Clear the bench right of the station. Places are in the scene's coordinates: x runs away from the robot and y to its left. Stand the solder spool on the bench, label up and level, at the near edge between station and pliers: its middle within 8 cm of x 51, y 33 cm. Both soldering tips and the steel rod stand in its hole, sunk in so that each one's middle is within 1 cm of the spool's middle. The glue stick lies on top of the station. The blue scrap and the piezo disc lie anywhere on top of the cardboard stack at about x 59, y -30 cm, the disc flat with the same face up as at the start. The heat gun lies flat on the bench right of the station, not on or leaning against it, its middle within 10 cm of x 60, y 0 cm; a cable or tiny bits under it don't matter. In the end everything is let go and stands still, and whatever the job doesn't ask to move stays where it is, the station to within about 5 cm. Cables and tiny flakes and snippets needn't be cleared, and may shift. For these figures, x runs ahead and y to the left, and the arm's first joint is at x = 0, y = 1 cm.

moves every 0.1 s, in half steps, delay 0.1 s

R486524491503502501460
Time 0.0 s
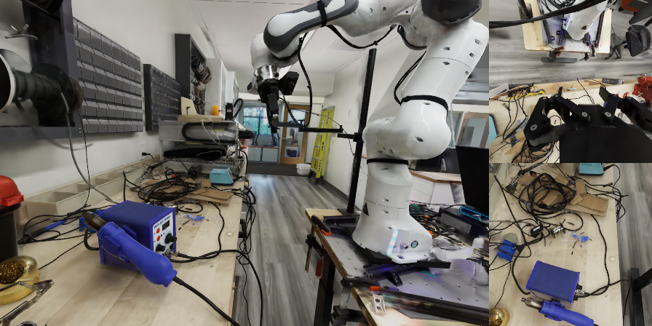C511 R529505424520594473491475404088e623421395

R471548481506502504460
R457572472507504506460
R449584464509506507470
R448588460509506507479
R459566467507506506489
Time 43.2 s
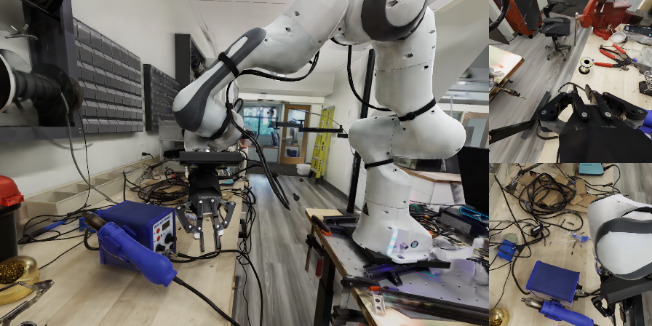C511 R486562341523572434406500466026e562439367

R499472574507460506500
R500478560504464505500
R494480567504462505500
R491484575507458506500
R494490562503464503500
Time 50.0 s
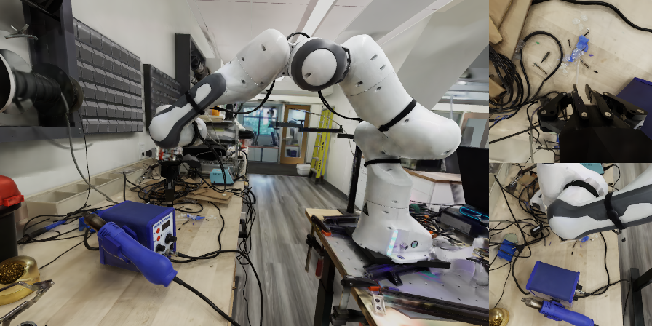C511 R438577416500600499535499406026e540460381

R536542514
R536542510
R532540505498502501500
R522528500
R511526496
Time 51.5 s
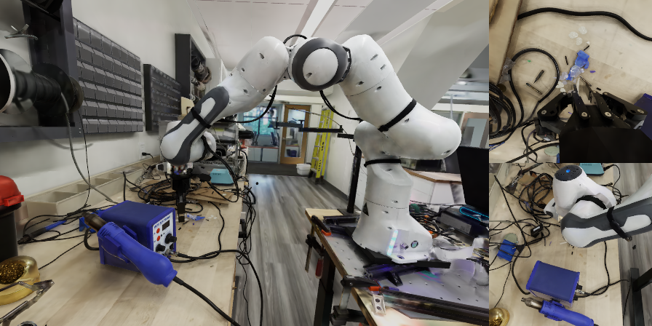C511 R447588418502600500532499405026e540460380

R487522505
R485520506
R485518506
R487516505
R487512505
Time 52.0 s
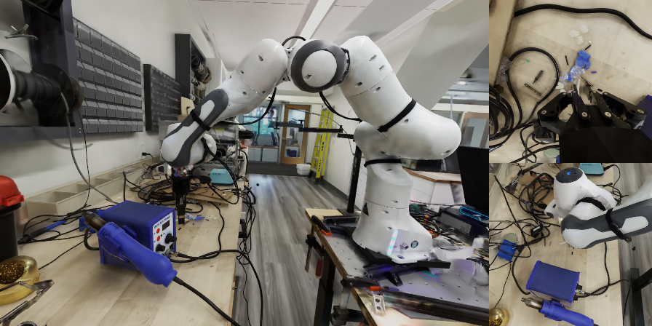C511 R447590419501600499532499405026e539461380

R489512504501500502474
R492512501501500502474
R496512500500500500476
R500512494499500498486
R502512488499500498494
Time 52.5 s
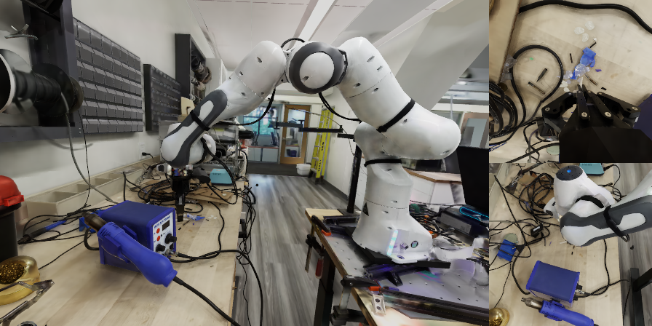C511 R445590420499600499532499405006e539461382

R503512490499500498494
R503512490499500498494
R502512488
R503512490
R503512490
R503512490
R503512490
R503512490
R503512490
R503512490
R503512490
R503512490
R503512490
R503512490
R502484488
R501456487
R499414475499504498494
R501374463499506498494
R506344444500510496494
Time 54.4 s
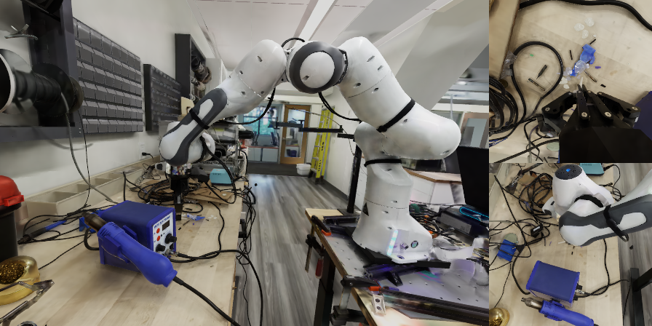C511 R443587419498600499532500405006e539460381

R516368453500508494494
R521368444501510491494
R525380432501512491494
R524382418503514490494
R519392407503512492494
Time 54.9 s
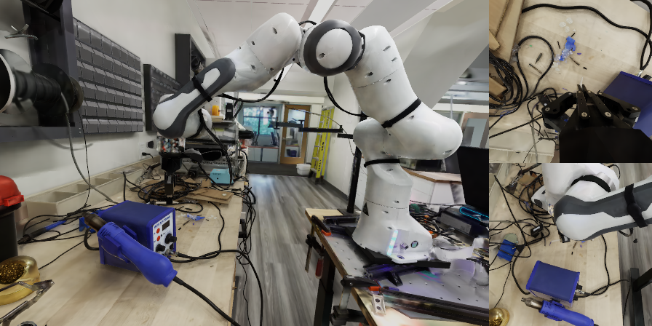C511 R439567409497600497529498404006e545452378

R519406407505512491494
R520420415505512491494
R521434421505512491494
R518444424505512491494
R518448424505512491494
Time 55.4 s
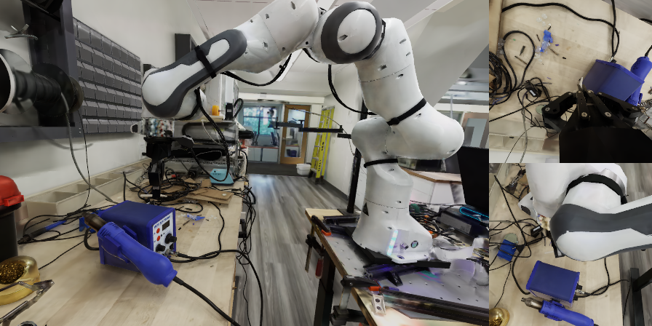C511 R437555389497600496525497403006e550447373

R515458423505512491494
R515468428505512491494
R515476438508510493494
R513482452508510493494
R514486471508508493494
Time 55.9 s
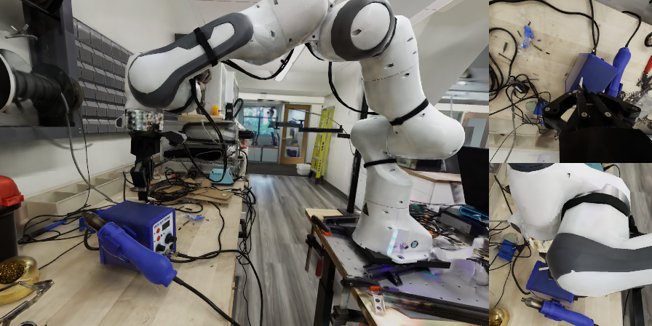C511 R436551374497600495521496402006e552447369

R513494484508508493494
R514498492508506493494
R514502497508506493494
R513502495508506493494
R512500493508506493494
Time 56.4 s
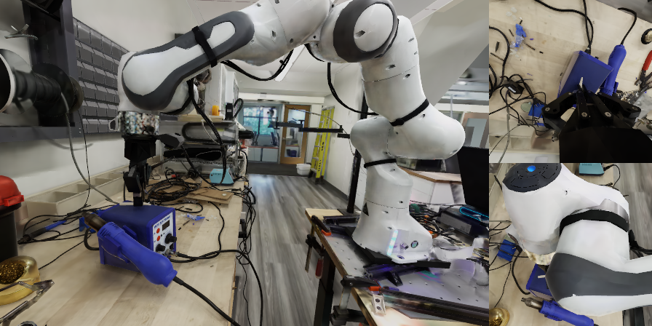C511 R436553369498600496520496402006e551449367

R510498494507508495494
R510498494507508495494
R511496496507506495494
R512496497507506495494
R512496497507506495494
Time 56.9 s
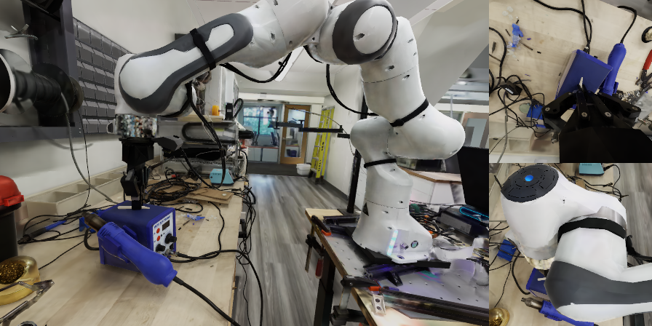C511 R435555367498600496519496402006e550450367

R513496499507506495494
R513496499507506495494
R513496501507504495494
R513496501507504495494
R514496503507502495494
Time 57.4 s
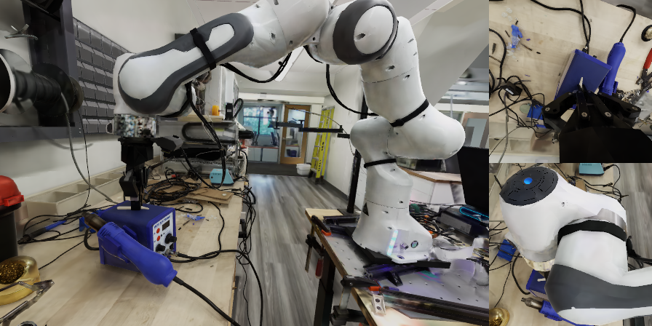C511 R436555367498600497517497402006e551450366

R510496505
R507496506
R503496507
R501496508
R498496505
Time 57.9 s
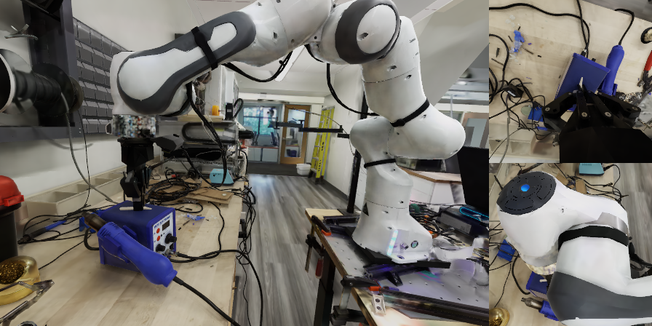C511 R437555367500600499516499401006e551450365

R499496503
hold
hold
R499498498
R499498498
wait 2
R497498499498500501514
R497498499498500501514
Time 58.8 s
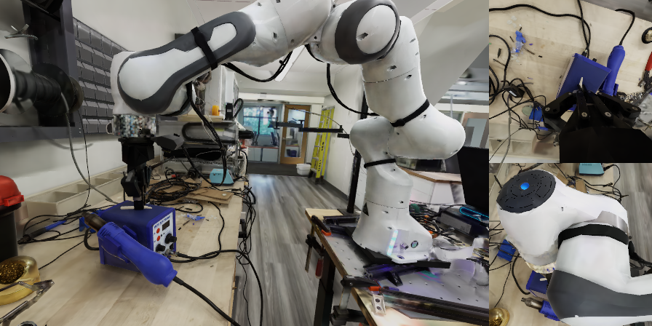C511 R437555367500600500516500401006e551450365

R500498500498500501514
R500498500498500501505
hold
hold
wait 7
R502488516
